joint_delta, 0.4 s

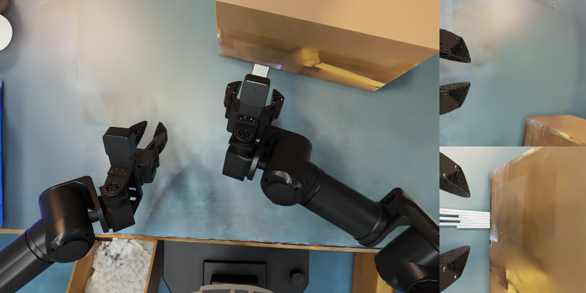R joints -30 -20 59 -103 -77 17 -83, 485 -47 75, 67 -17 -72, -23 -97 1, 74. L joints 5 58 -30 -133 77 27 55, 388 203 79, 69 -5 -72, -8 -100 0, 29. Camera 298 -3 871, 5 5 -100, 2 -100 -5

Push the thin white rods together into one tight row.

R500501498498503498503501 L500500500500500500500501
